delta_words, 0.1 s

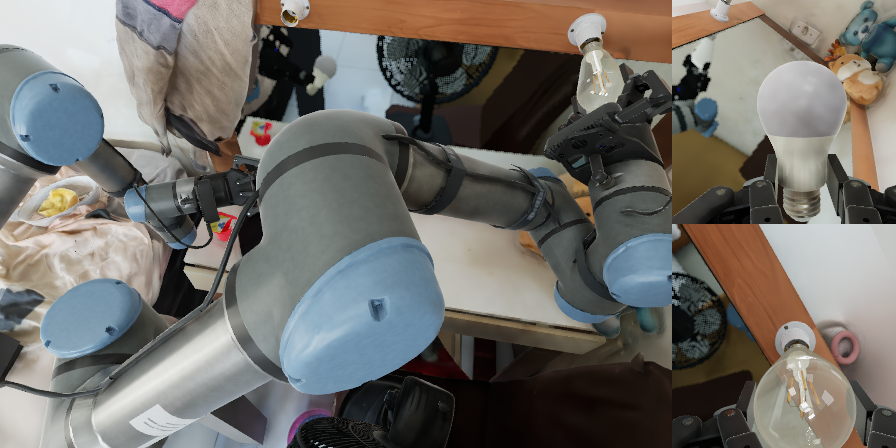R 379 348 479, 19 -4 98, 49 -86 -13, 63. L -125 640 565, 98 -3 20, 14 82 -55, 35. Camera 913, -1 82 57, 100 1 0

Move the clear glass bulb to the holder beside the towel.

R left 1 up 2 near 5 tipaway 0 close 39 L right 0 close 35
